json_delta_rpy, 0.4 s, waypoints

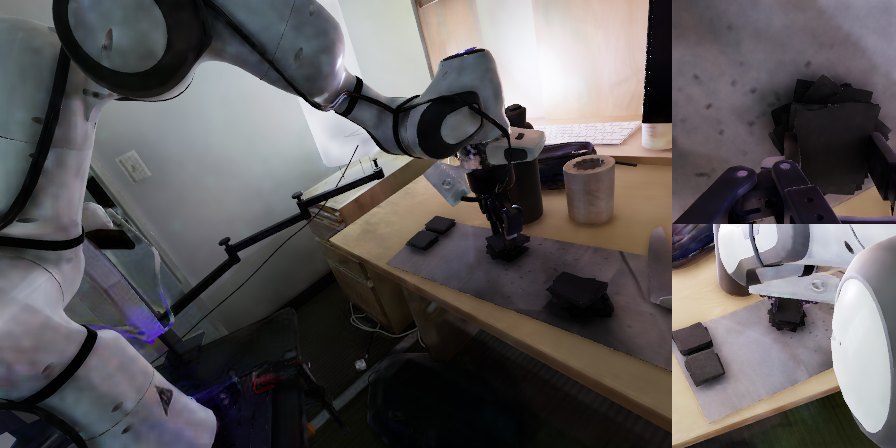R 668 145 41, 1 0 -100, 15 99 0, 44. Camera 387 -373 457, -1 91 -42, 91 -17 -38

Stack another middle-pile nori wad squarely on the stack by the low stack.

{"arm": {"position": {"x": -43.4, "y": 53.7, "z": 22.7}, "rotation": {"roll": 0.0, "pitch": 0.4, "yaw": 13.6}, "grip": 0.04}}
